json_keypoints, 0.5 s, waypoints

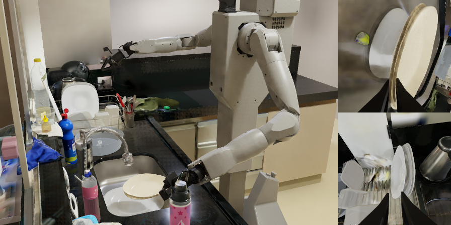R 664 -537 509, 83 3 -56, -3 -100 -9, 18. L 555 392 161, 47 -60 -65, 41 -50 76, 10. Base. Camera 949 1695 1025, -29 -89 -34, -95 31 0
{"right": {"points": [565.2, -540.7, 576.8, 665.0, -518.5, 511.1, 663.9, -556.2, 507.6]}, "left": {"points": [499.3, 465.0, 238.6, 561.5, 385.0, 172.5, 549.0, 399.9, 149.6]}, "base": [0.0, 0.0, 0.000]}

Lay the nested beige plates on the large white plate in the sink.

{"right": {"points": [565.2, -540.7, 576.8, 665.0, -517.6, 511.2, 663.9, -557.1, 507.6]}, "left": {"points": [545.6, 407.7, 189.3, 594.0, 326.4, 114.8, 586.7, 337.9, 100.1]}}
